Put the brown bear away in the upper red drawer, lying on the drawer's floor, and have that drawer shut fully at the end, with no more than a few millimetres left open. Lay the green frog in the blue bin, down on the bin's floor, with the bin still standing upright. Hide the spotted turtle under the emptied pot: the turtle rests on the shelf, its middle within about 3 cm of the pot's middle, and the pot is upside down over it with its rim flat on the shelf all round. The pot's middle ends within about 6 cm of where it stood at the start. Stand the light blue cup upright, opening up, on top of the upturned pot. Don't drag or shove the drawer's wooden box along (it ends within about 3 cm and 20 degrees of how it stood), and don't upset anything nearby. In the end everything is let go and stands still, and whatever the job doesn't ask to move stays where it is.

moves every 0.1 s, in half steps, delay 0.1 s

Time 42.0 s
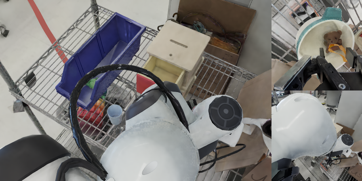C558 R544711348501593537468466588046e481581256

R513568531497486493500
R511568530496490495500
R510566531496494495500
R511548520489496495500
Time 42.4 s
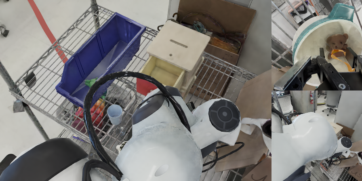C558 R544720351500593536463466586046e484589258

R514530507480498494500
R516514491470496491500
R515502481461496490500
R511498476459490486500
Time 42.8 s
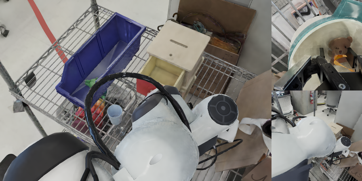C558 R545725352499595530460472587046e483593263

R509496470460486485500
R508498467464484485500
R508498464467484487500
R508498464472488488500
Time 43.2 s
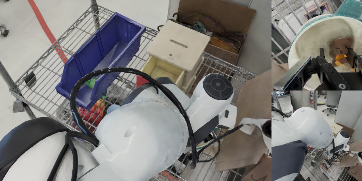C558 R545724350501599515452488587046e478593268

R508498467476492489500
R506500473482496490500
R506500477487498491500
R506500480490500493500
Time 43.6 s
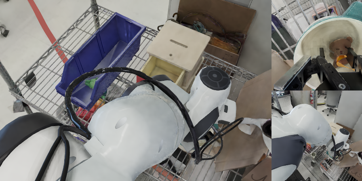C558 R545724348503600508447495585046e477593270

R505500482490502493500
R505488482490502493500
R501474484492502494500
R496470492500504500505
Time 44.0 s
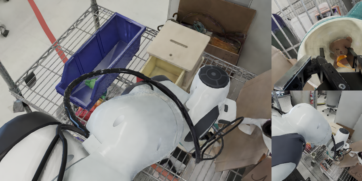C558 R546723347504600505447498585046e476593271

R493466500509504504505
R488468504518506510500
R483470508528508516500
R482474512532508517500
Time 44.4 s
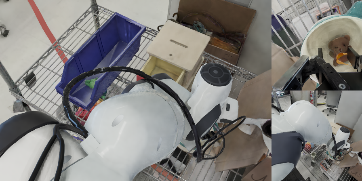C558 R546721346503600506449496586051e476591269

R485474514533506515500
R488478514529504510500
R489478517524502507500
R489480517519502504500
